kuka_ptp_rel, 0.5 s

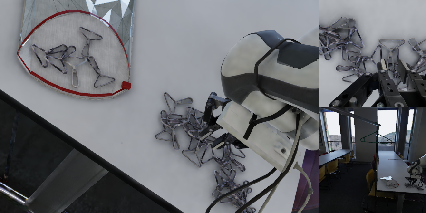R joints -24 39 -7 -102 9 140 5, 557 -330 46, -2 2 -100, 66 75 0, 25. Camera 302 210 696, 38 -52 -76, -22 -85 47

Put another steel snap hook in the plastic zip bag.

PTP_REL {A1 0.06, A2 1.46, A3 0.09, A4 0.05, A5 0.15, A6 1.62, A7 -0.47}
GRIP(24.3)
